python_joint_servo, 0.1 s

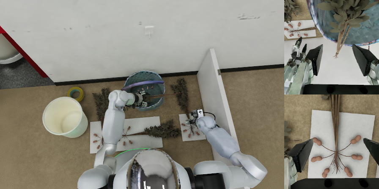R joints -59 42 -5 83 62 -38 15, 398 -356 97, 34 3 -94, 8 -100 0, 83. L joints 42 -90 -17 -82 -134 -13 -78, 516 -55 293, 20 -65 -73, 98 9 19, 52. Camera 22 17 1636, 37 -2 -93, -9 -100 -2
right.servo_j([-1.038, 0.732, -0.085, 1.452, 1.079, -0.662, 0.262])
right.gripper.move(0.083)
left.servo_j([0.730, -1.571, -0.304, -1.425, -2.341, -0.230, -1.355])
left.gripper.move(0.052)

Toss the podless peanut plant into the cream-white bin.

right.servo_j([-1.036, 0.729, -0.088, 1.453, 1.082, -0.659, 0.263])
left.gripper.move(0.050)
